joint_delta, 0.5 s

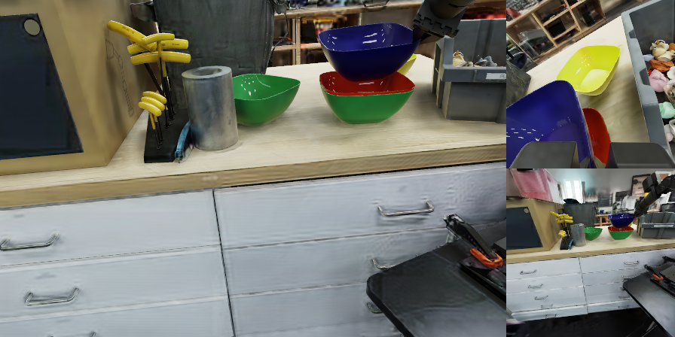R joints 5 71 67 -26 27 42, 376 -21 175, 81 -39 -44, -57 -72 -41, 3. Camera -184 577 316, 82 -32 -48, -40 -91 -7

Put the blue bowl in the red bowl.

R510512428536517562497
